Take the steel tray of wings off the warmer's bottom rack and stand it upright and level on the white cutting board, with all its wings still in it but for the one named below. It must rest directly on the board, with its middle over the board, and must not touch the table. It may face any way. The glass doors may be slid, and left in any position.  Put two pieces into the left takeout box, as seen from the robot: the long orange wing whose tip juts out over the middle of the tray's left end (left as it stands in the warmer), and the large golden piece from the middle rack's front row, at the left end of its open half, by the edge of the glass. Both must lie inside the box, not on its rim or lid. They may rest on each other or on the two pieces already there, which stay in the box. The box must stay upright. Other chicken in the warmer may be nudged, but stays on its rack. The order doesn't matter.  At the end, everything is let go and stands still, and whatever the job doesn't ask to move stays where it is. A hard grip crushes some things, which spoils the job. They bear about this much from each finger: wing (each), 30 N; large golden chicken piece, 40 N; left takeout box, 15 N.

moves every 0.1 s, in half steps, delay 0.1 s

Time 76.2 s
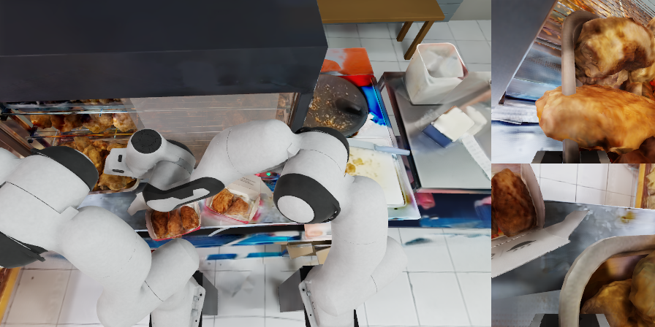C563 R415719350462592509407463494010e536628312 L342720349550575544583445500010e413619291

R541430440500490498490 L543414420503484496490
R548422427500494498490 L550402418503488496490
R554412416502500498490 L556392425503494496490
R561406411502504498490 L561384432503498494490
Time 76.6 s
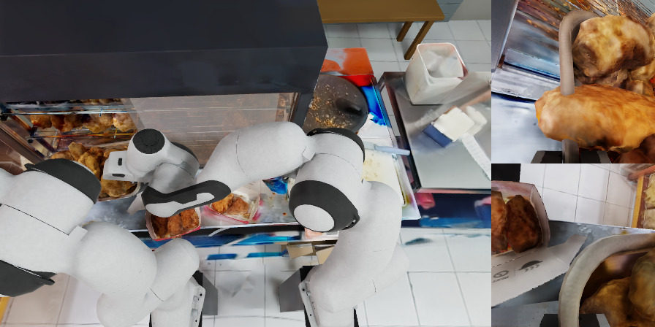C563 R419711342461592505408462490011e542622305 L347713337547576546583445505010e421613280

R581404421504506499490 L583380448505502493490
R600406433504508499490 L601380461506502491490
R610418453507506497490 L610388477506502491490
R614428468509506497490 L614396488506500491490
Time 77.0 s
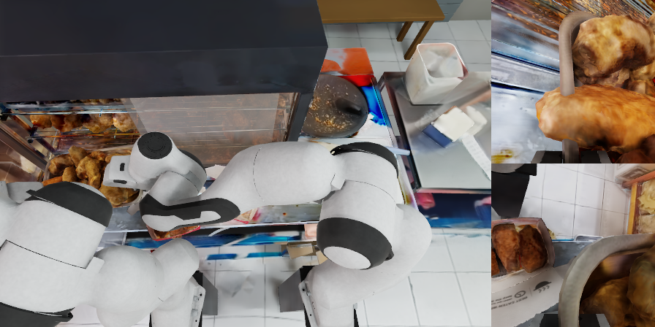C563 R427699331461592504408461494011e550614289 L355702329548576544584446503011e431610267

R608440477511504498490 L609406495503498492490
R606446485509502497490 L608410501503498492490
R605446491509502497490 L607412503503498492490
R605444493506502499490 L607412503501496492490
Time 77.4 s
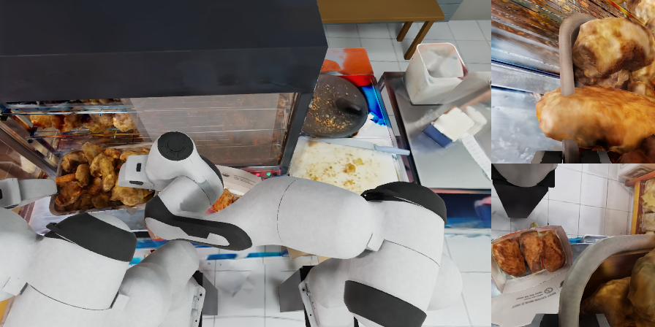C563 R441691328462592507407463495010e557610268 L369694328549575544584445500011e443610255

R577456492 L579426500501496494490
R575456489 L578424496501496494490
R579454488 L582424497501496494490
R589450490 L592420496501496494490
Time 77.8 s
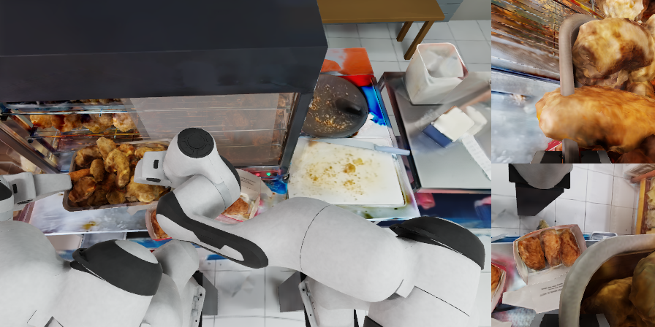C563 R453686328464593509407464496010e564611256 L381689329550575543584445499011e452612246

R571458491 L574428497501496494490
R573456489501500504490 L576424496501496494490
R577454488 L580422494501496494490
R588450488 L590420496501496494490
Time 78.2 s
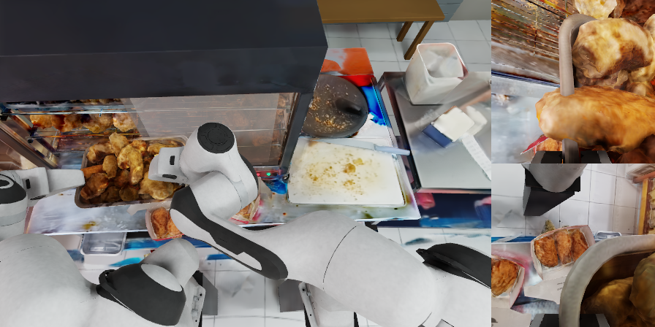C563 R463681328464593509407465497010e570613247 L391684330550575543584445498011e459615239

R569458490 L572428497501494494490
R573456491501500506490 L576426498503494494490
R579454490501502506490 L582422499503494492490
R589450492 L593418501503494492490
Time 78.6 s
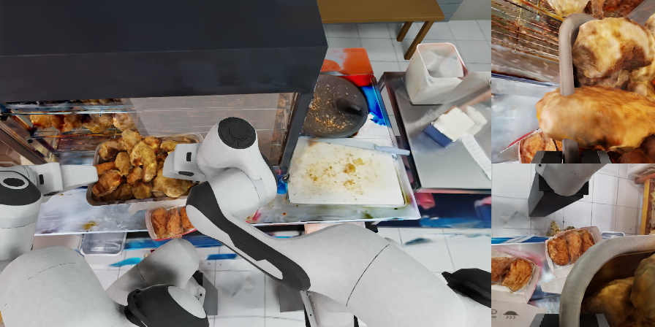C563 R473676328465593510406465497010e576616239 L401679330550576541584446498011e466620233

R570458493 L573426499503494492490
R574460493 L577426500503494492490
R579460492 L584428499503494492490
R591458494 L593426501503494492490
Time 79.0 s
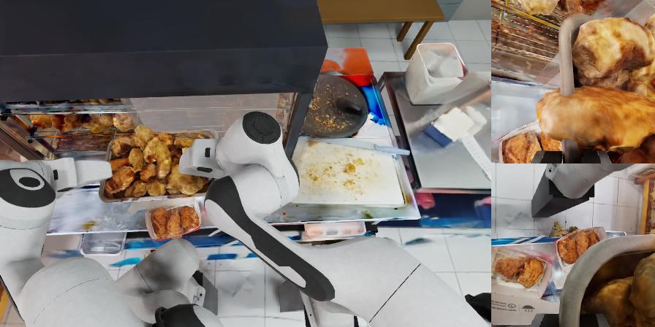C563 R484671327464593510407464498010e581620233 L411675330551576541584446497011e473625228

R600456496 L603424503503494492490
R606458497 L609424502505494493490
R606460497 L610424500505494493490
R606466497e554546459 L610428498505494493490
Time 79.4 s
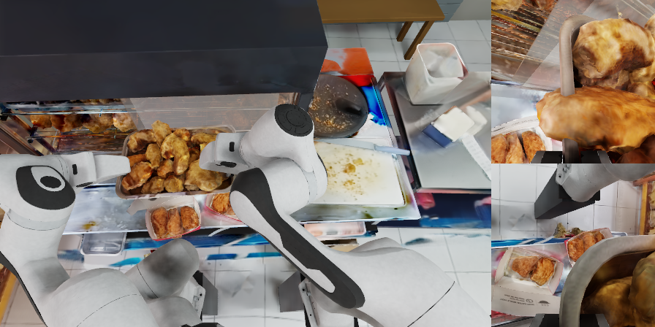C563 R496666328463592509407463499010e586625227 L424670331551576541584445497011e478632222

R608468497e552546463 L610432498503494494490
R606472499 L610434498503494494490
R608474499 L611438496503492494490
R608476499 L611440496503492492490
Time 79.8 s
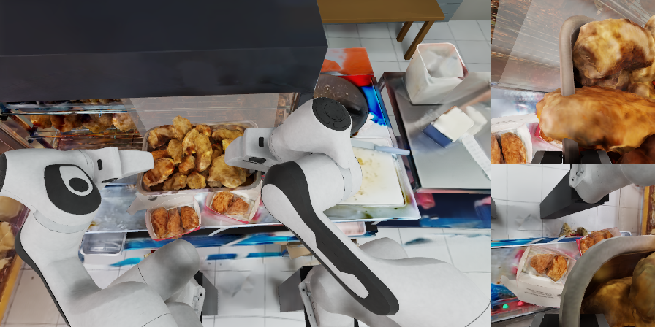C563 R511662328463592509407463499010e591630222 L438666331551576541584445497011e483641216

R608478501 L611442494503492492490
R609482504 L611446494503492492490
R611484504504496499491 L613450494503492492490
R611486506504496499491e524534478 L613452492503492492490
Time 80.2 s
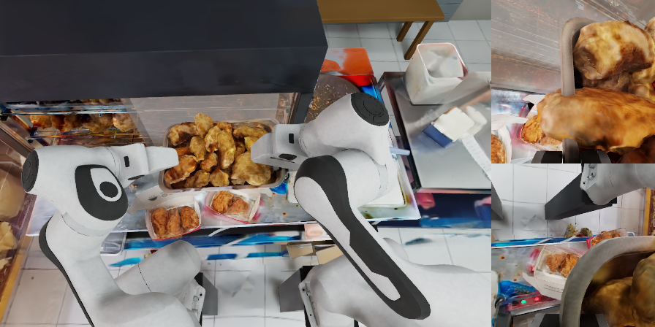C563 R525659328462592509407462499010e595635218 L452663332550576542584445498010e487650211

R613490506504494499491e526532482 L615456493503492492490
R613492506504494499491 L616458491503490492490
R610494508502494500491 L616460491503490492490
R610496508502494500491 L616464491503490494490e498566467
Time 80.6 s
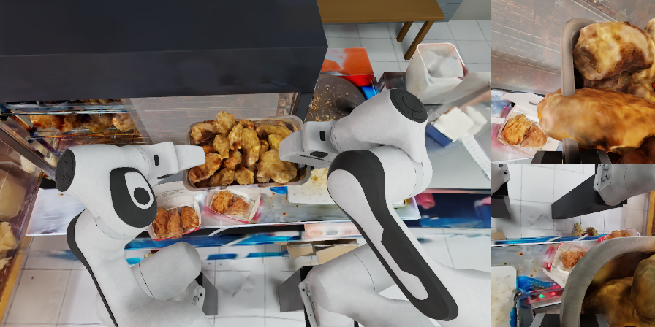C563 R539658329462592509407462497010e598639215 L467661332550575543584445499010e488658206

R612498510502494498491 L616468491503490494490e488560467
R612498510502494498491 L615470493503490492490
R584496509502494498491 L587468493503492492490
R584496509502494498491e512506500 L586470495503492492490
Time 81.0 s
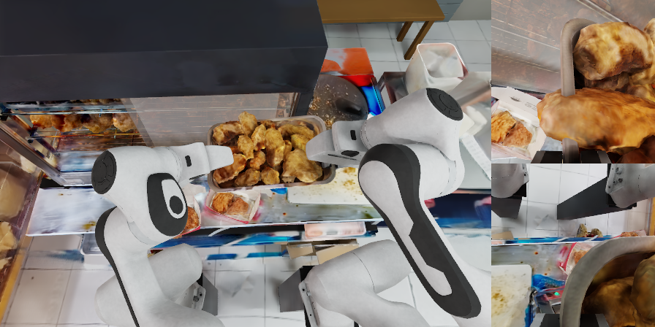C563 R554659330461592508408462496010e600642214 L481662331548576543584446501010e487666202

R587496512503492496491e515504505 L592472496506490491490e470524474
R603496515503492496491 L606474497506490491490e463520471
R585494511502492498491 L590470496505492493490
R588496510502492498491 L593472493503492492490
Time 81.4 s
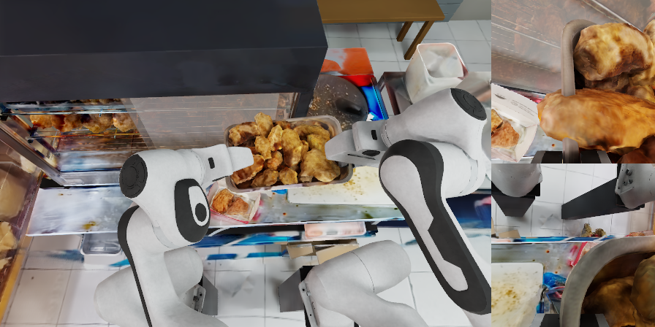C563 R565660332461592508408462494010e601643213 L492663331547576545584446503010e484670199

R593498513503492496491 L596474495503492492490
R605500515503492496491 L611476496503492492490e470496486
R587498514503492496491 L592474496503492492490e462486485
R591500515501490496491 L596476495503492492490
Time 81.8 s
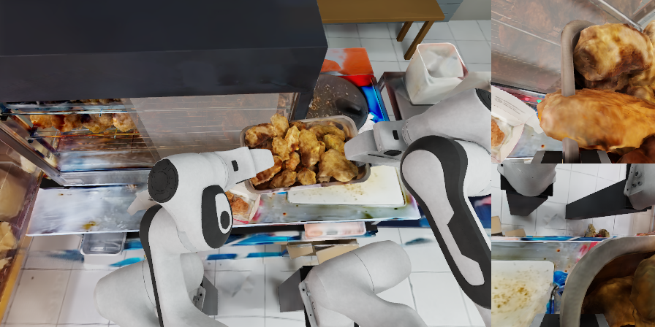C563 R575662333460591509408461492010e603644213 L503664331546576547584446504010e481672197

R597502516501490496491 L603480494500492490490
R608504520499490496491e518480526 L614484498500492490490e476466500
R588502518499492496491e516480525 L593482501500494490490e477458502
R590506520499490496491 L595486501498494489490
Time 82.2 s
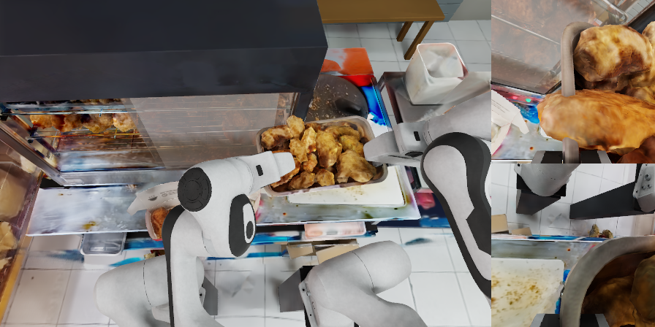C563 R587664334460591508409461490010e604644214 L514666330544575550584447506010e477672195

R593510523499490494491 L599492502498494489490
R597512526499490494491 L603498503498494489490
R602522529499488494491 L609506506498494489490e505458515
R604528531499488496491 L610512508498494489490e509458518
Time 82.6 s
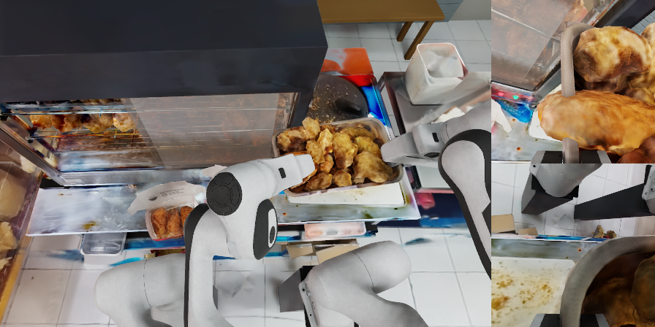C563 R598667335460591508409461489010e606644215 L525668331543575551584446507010e476669195

R594526531499488494491e543486540 L600512508498494489490
R589534537501488494491e553494542 L596520511496494489490
R586540540501488494491 L593528515497494491490
R574538538503488494491 L583524515497496491490
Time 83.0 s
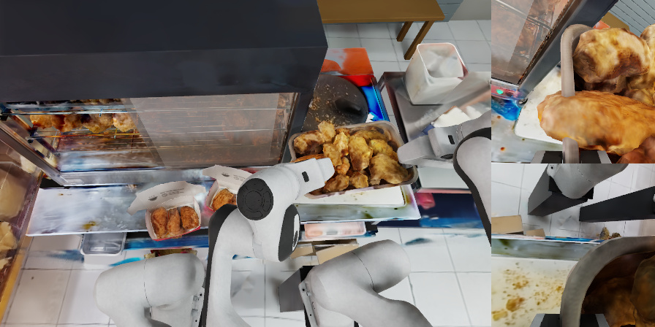C563 R610673337460591507409460488010e609643218 L537674331542574552584446508010e477667196

R572546542503490494491e554506538 L580534521497496491490e536482525
R571552544503490494491e556510539 L577542524497496491490e540484528
R563548542505490495491 L569538523497496491490
R557556545505490495491 L564546526497496491490
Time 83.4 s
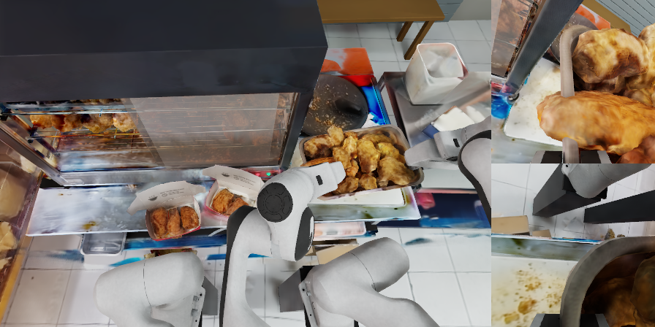C563 R618682340459591505409460487010e616645221 L546682333542574552584446509011e481666199

R555562545507492495491 L560554527498496489490
R549558542507492495491e555528530 L556552527498498489490
R545568543507492495491e557534531 L550560529497500491490
R538574546507494495491 L543566534499500492490
